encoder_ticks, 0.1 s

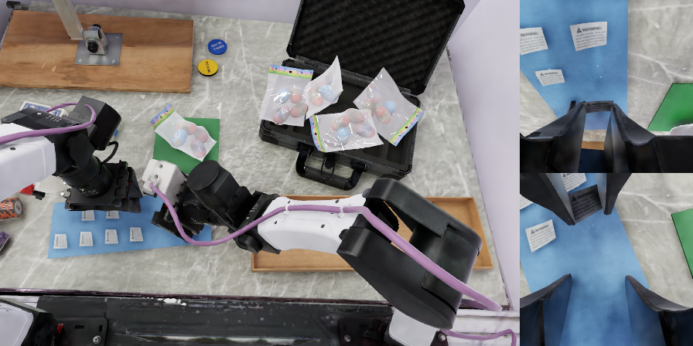R joints 57 113 54 25 -15 -10, 228 118 20, 21 82 -54, 97 -26 0, 53. L joints -18 89 54 -55 3 -108, 237 185 49, -1 -6 -100, 100 -1 -1, 26. Camera 13 4 707, 41 -9 -91, 0 -100 9
2695,3334,2662,2334,1875,1937,53,1842,3060,2662,1422,2083,824,26

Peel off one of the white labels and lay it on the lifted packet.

2695,3338,2657,2308,1884,1935,52,1843,3052,2669,1414,2084,830,20
